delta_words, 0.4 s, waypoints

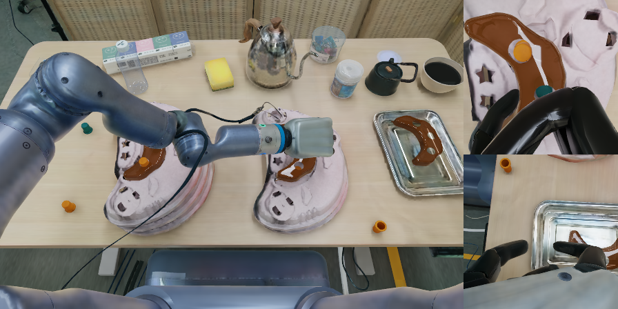R 498 539 319, -46 89 -5, -10 0 99, 30, tips 2 98 114, -10 122 141, -19 80 94, -33 81 77, -49 81 65. L 163 604 378, 6 99 14, 100 -5 -1, 46, tips 16 91 119, 36 128 140, 34 77 90, 45 78 69, 61 79 61. Camera 700, -1 86 52, 100 1 0

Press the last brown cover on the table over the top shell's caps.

R right 0 tipright 1 open 6t500500499i500499500 L right 1 down 7 near 1 tipaway 0 close 46t500500500i500500500r500500500
